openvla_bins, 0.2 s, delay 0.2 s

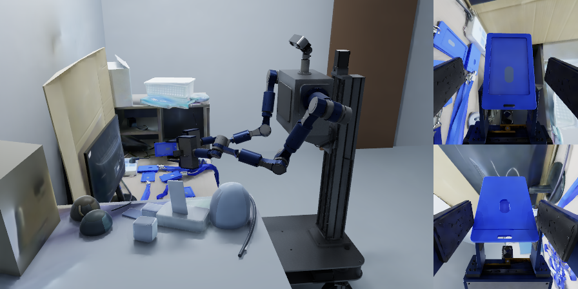R -225 17 1947, -72 16 -68, 7 99 15, 67. L -232 31 1892, -75 -4 66, -8 -99 -15, 85. Camera 869, 0 -94 -34

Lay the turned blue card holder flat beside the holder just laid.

128 128 128 128 128 128 165 128 126 129 128 128 128 255
